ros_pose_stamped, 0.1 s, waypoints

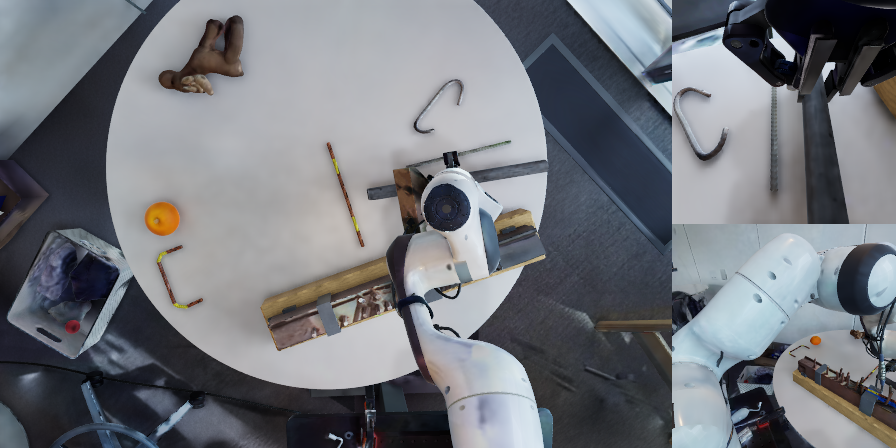R 718 -13 55, 8 -27 -96, -98 -20 -3, 27. Camera 757 231 1100, -13 1 -99, 1 -100 -1
pose: {position: {x: 0.7175, y: -0.0130, z: 0.0550}, orientation: {x: 0.765, y: -0.628, z: 0.117, w: 0.078}}
gripper: {position: 0.0274}

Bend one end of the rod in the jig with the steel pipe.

pose: {position: {x: 0.7039, y: -0.0219, z: 0.0320}, orientation: {x: 0.755, y: -0.639, z: 0.110, w: 0.094}}
gripper: {position: 0.0004}
